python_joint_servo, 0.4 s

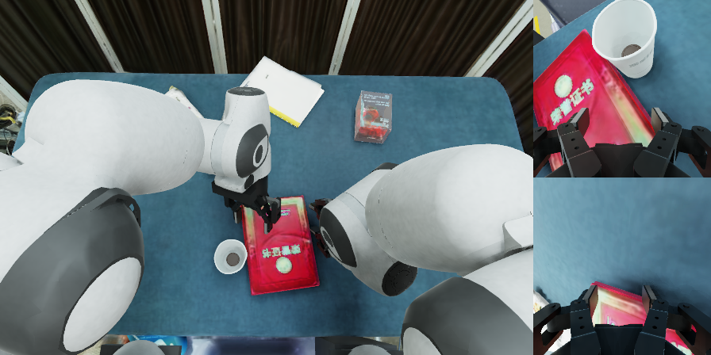R joints 20 10 -3 -158 161 157 -108, 352 -138 35, 50 28 -82, -84 -9 -54, 50. L joints -16 22 -11 -130 -14 122 145, 331 14 57, -55 -3 -84, 37 89 -28, 70. Camera 135 -15 873, 36 0 -93, 2 -100 1
right.servo_j([0.357, 0.167, -0.057, -2.764, 2.810, 2.740, -1.883])
right.gripper.move(0.050)
left.servo_j([-0.279, 0.389, -0.196, -2.269, -0.251, 2.127, 2.534])
left.gripper.move(0.070)

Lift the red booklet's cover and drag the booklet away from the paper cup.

right.servo_j([0.357, 0.167, -0.056, -2.763, 2.810, 2.739, -1.880])
left.servo_j([-0.250, 0.237, -0.222, -2.381, -0.404, 2.208, 2.539])
